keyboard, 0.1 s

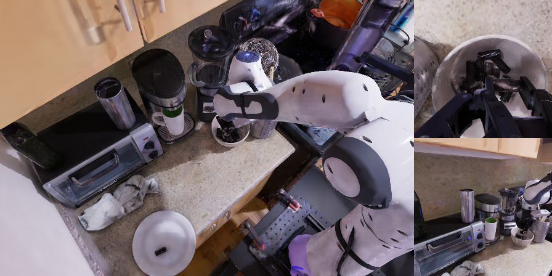R 92 899 510, -6 99 -12, -90 -10 -42, 36. Camera 1006, 0 89 46, 100 0 0

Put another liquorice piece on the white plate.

> f1 x36
